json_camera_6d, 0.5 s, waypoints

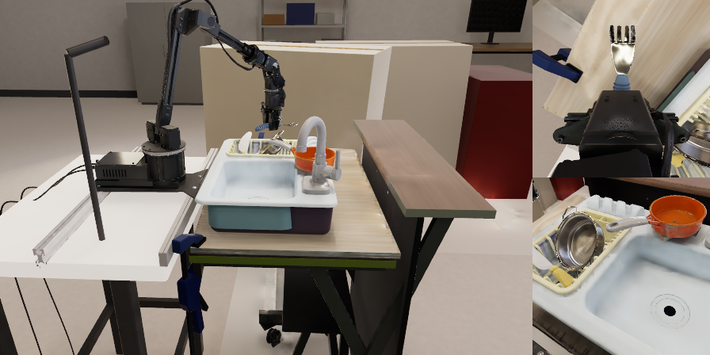R 13 -150 1166, 0 92 39, 50 34 -80, 22. Camera 421, -1 -92 -39
{"arm": {"position": [0.013, -0.150, 1.166], "rotation": [0.866, -0.199, 0.458, 0.499, 0.340, -0.797], "gripper": 0.022}}

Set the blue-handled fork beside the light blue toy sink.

{"arm": {"position": [0.012, -0.098, 1.190], "rotation": [0.864, -0.178, 0.472, 0.504, 0.338, -0.795], "gripper": 0.000}}
